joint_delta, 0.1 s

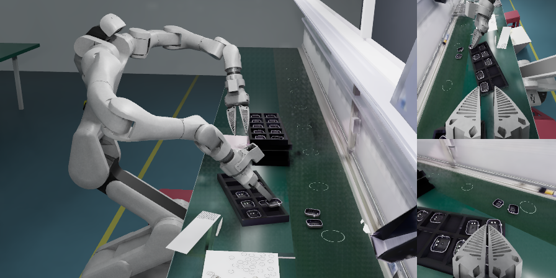R joints -19 -71 -75 -115 85 -32 -20, 590 -173 75, 59 31 -74, 46 -89 0, 2. L joints -9 82 85 -124 -32 28 -55, 472 159 203, 15 -50 -85, -98 1 -18, 38. Camera 542 -1766 870, -10 93 -34, 99 10 0

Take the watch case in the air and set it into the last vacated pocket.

R495505499507493506500498 L500501500499498500501502
